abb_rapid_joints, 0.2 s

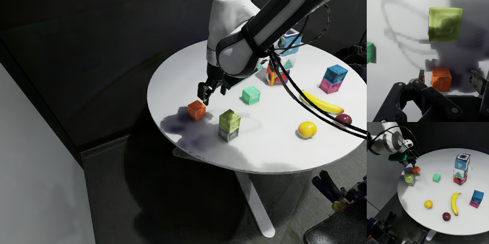R joints 11 48 7 -97 -12 151 15, 670 215 144, 13 2 -99, -21 98 0, 79. Camera 152 533 657, 65 -24 -72, -42 -90 -9
MoveAbsJ [11.4,48.0,6.8,-96.6,-12.3,151.2,14.9], vmax, fine, tool0;
g_MoveTo 79.5;

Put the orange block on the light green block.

MoveAbsJ [13.0,57.7,5.9,-83.9,-12.2,151.2,15.2], vmax, fine, tool0;
g_MoveTo 80.3;
